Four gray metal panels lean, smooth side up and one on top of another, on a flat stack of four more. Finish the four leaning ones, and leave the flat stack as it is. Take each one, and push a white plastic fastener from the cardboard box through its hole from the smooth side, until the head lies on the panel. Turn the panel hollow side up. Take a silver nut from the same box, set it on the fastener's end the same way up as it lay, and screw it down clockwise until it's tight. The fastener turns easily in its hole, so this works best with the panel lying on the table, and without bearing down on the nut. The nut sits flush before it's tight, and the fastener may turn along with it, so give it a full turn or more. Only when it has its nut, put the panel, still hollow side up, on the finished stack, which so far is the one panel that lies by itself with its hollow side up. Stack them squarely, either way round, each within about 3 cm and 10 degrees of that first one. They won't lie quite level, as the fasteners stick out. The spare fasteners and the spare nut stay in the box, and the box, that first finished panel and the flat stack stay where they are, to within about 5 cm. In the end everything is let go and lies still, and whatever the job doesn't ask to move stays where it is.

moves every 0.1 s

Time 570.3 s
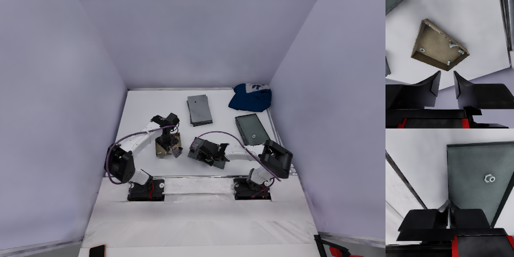C559 R519738330459590514534501594002 L458713351499600499434498425037

R500467499
R501461500
R503457502
R505455503
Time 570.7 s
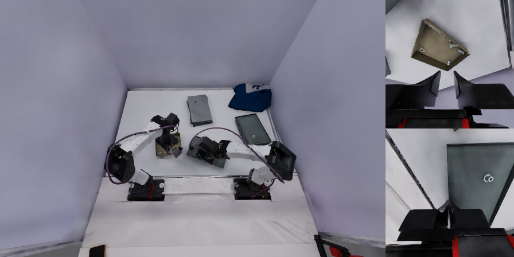C559 R517728330457590512534504594002 L458713351499600499434498425037

R512457506502502499499
R517459509502505498499
R526460516502508497499
R532461520502511497499
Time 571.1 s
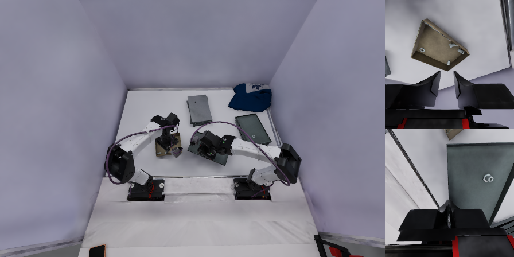C559 R520717333458590513539505592002 L458713351499600499434498425037

R538464524502513497499
R541467525502514496499
R537473521502512496499
R537476522502512496499
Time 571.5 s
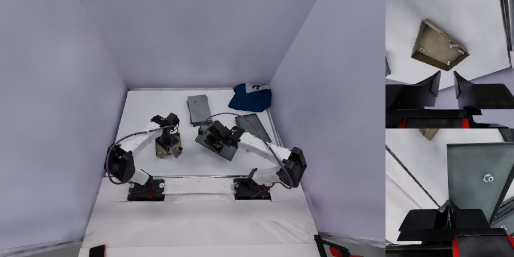C559 R529710341461590519553505585002 L458713351499600499434498425037

R539479523502513496499
R541478526502514497499
R543478528503514497499
R542479528503513497499
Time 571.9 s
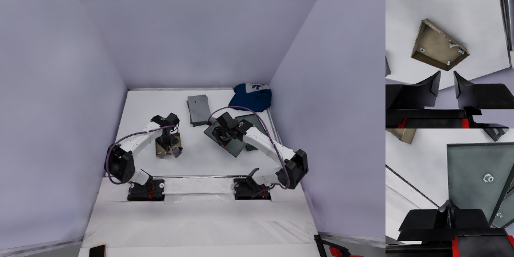C559 R540706350467591525568505573002 L458713351499600499434498425037

R541481526503512497499
R542484526503512496499
R542488526502512496499
R541491525501512496499
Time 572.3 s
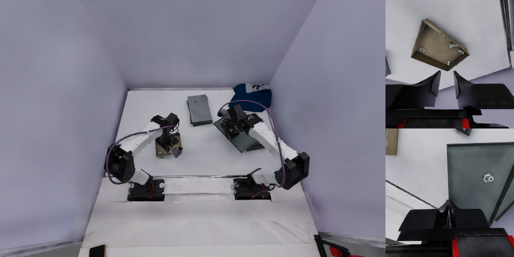C559 R552702359473591531580504560002 L458713351499600499434498425037

R541496526500512496499
R540499527500512496499
R539501527500512496499
R539502528501512496499
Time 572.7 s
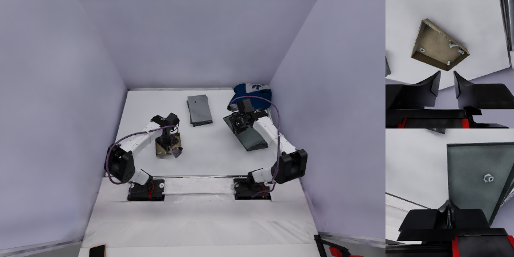C559 R564703367480592533589504545002 L458713351499600499434498425037

R539503529501512496499
R536502529502511496499
R533503529503510496499
R530503527504508496499
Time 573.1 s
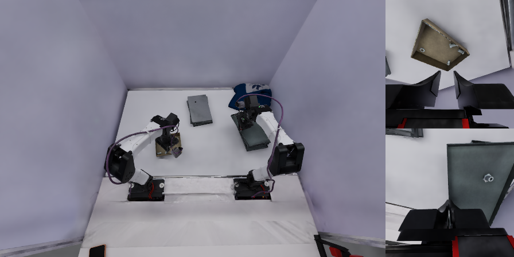C559 R573707373485594532595504531002 L458713351499600499434498425037

R527502525504507496499
R524501522504507496499
R519498519504505496499
R516499515504504496499
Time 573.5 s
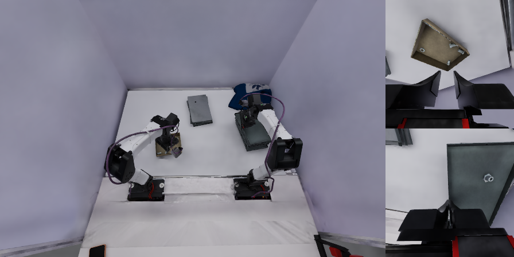C559 R578709378487594533597504525002 L458713351499600499434498425037

R515500513504503496499
R514501512504503496499
R514502511503503496499
R514504509503503496499
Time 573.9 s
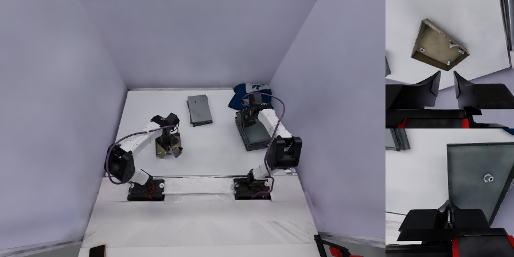C559 R580710380488593535597504523002 L458713351499600499434498425037

R514505508502503496499
R513505506502503496499
R512504504501502496499
R510504502501502496499
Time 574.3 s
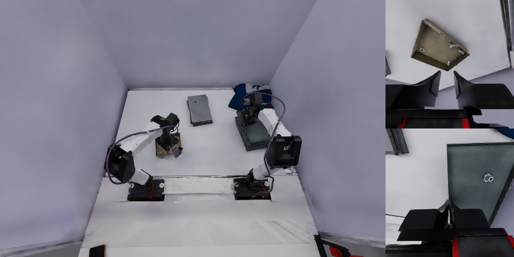C559 R581711382488593536598504521002 L458713351499600499434498425037

R510503500500502496499
R509503500500502496499
R510503499500501496499
R510503499500501496499
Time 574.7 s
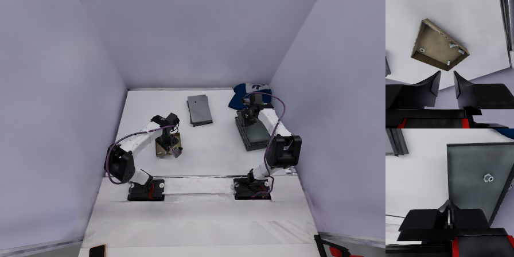C559 R581711383489592536598504520002 L458713351499600499434498425037

R509503499500501496499
R507503498500500496499
R504502498500500497499
R502500499
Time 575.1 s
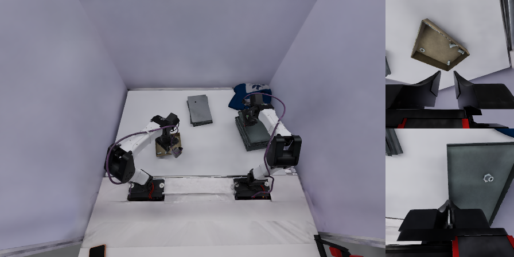C559 R583712382492593536598501519002 L458713351499600499434498425037

hold
R500498500
R499498500
R499498500
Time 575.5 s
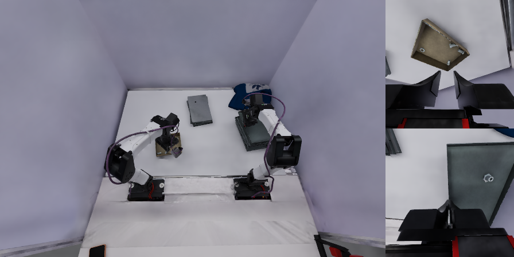C559 R584712382493593536598500519002 L458713351499600499434498425037

R499498500
R499498500
hold
R499498500
R499498500
R499498500
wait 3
R499504500497499500499
R498510500493499499499
R498515499491499498499
R499519499490500498499
R498519499491500498499
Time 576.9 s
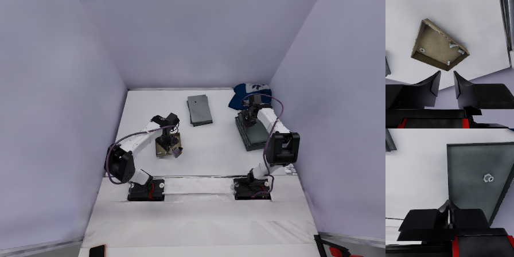C559 R584716382494595532598500519002 L458713351499600499434498425037

R498516499494500499499
R498514500496500499499
R499516500497500499499
R499516500497500499499
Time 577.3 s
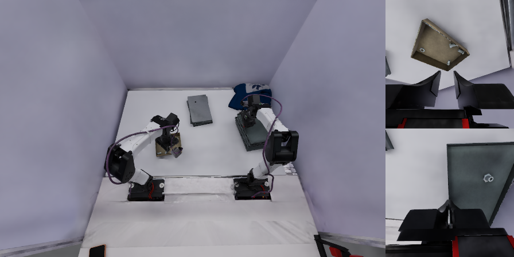C559 R584717383494595531598500520002 L458713351499600499434498425037

R499517499496500499499
R498515498495500499514
R499513498496500499505
R498511497496500500515
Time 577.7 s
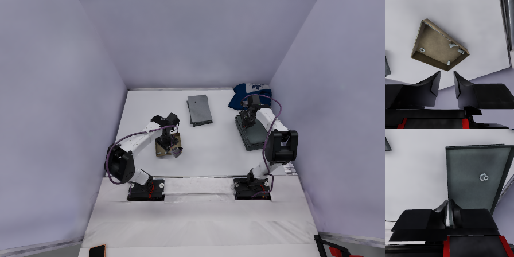C559 R584718383495595532598498519009 L458713351499600499434498425037

R497510495495500501508
R496505493494500501510
R496500492494500501500
R497486491494500501500
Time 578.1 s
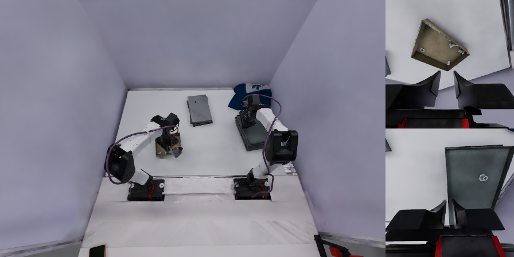C559 R584718384496595532598498519017 L458713351499600499434498425037

R497472490494500501500
R497460483494500501512
R497455473494499501512
R497455463493499501519
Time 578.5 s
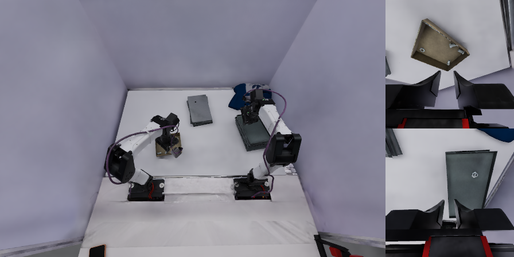C559 R585705383496594535598497519030 L458713351499600499434498425037

R497455459492500501511
R497472467491500501508
R497489475490500502500
R497504481489500502500
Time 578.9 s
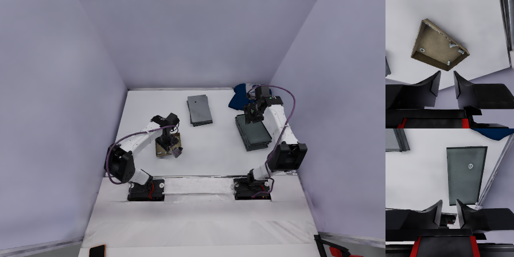C559 R585694377496593535598497519039 L458713351499600499434498425037

R496509486490500502500
R496508489491500502500
R496507491492500502500
R496507493493500502500
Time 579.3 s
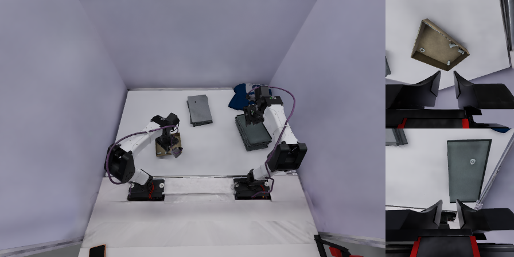C559 R585694375496595531598498519039 L458713351499600499434498425037

R497505496495500501500
R497503499
R497501500
R498499501
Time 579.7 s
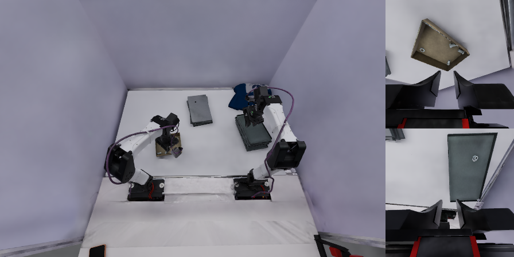C559 R585696374496596527598498520040 L458713351499600499434498425037

R498499501
R498500501
hold
hold
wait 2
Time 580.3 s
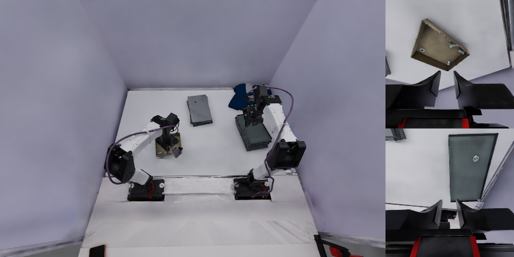C559 R584696374496596527598499520040 L458713351499600499434498425037

hold
hold
hold
hold
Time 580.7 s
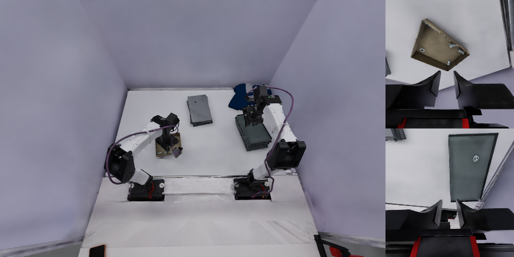C559 R584696374496596527598499519040 L458713351499600499434498425037

hold
hold
hold
hold
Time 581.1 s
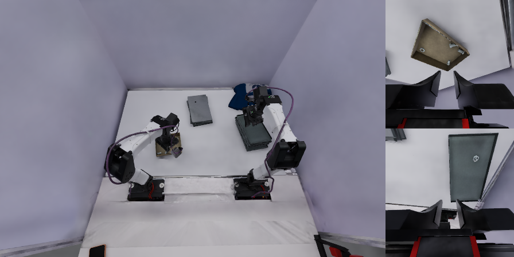C559 R584696374496596527598499519040 L458713351499600499434498425037

hold
hold
hold
hold
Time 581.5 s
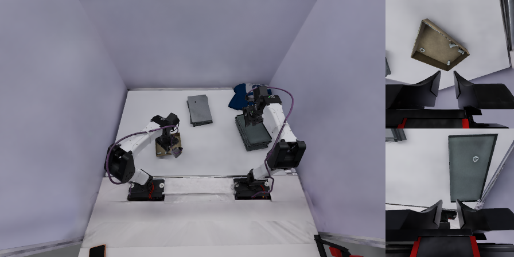C559 R584696374496596528598499519040 L458713351499600499434498425037

done
